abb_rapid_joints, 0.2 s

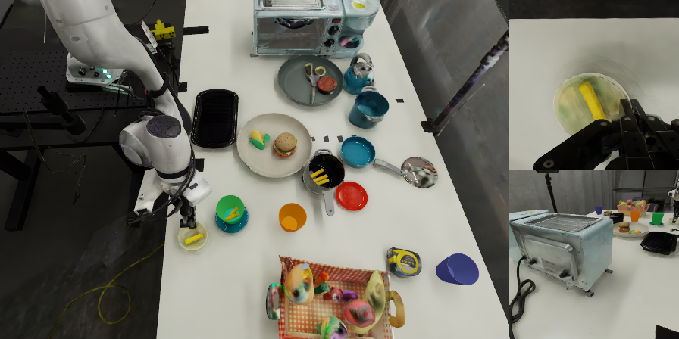R joints -59 43 -4 -109 -25 168 -37, 306 -614 34, 0 -32 -95, 1 95 -32, 5. Camera 460 -863 844, 4 45 -89, 100 -8 1
MoveAbsJ [-59.5,42.6,-4.4,-108.9,-25.1,167.7,-37.4], vmax, fine, tool0;
g_MoveTo 5.0;

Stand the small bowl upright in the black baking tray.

MoveAbsJ [-60.8,38.5,-2.8,-110.4,-24.7,165.1,-39.0], vmax, fine, tool0;
g_MoveTo 0.0;
